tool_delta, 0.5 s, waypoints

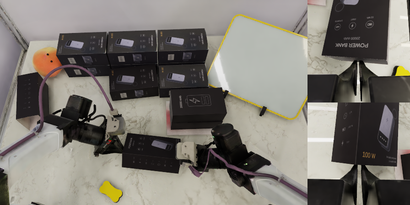R 73 782 207, -83 53 14, 4 -20 98, 4. L -115 769 239, 84 53 -8, 4 -20 -98, 3. Camera 850, -2 89 47, 100 2 0

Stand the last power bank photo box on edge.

R551517515495509543499 L512510475488505447499
